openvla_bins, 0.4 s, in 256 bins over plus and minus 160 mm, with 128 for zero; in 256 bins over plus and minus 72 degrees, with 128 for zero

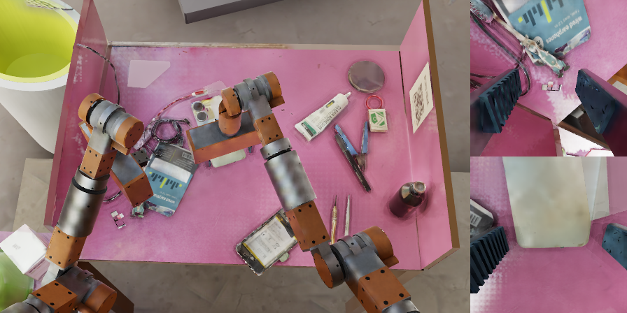R -14 -7 1239, -2 29 96, 94 -31 12, 88. L -208 59 1145, 3 46 89, 59 71 -38, 51. Camera 1166, 0 -38 -92

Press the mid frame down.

128 128 131 127 128 128 254 128 128 128 128 128 128 151
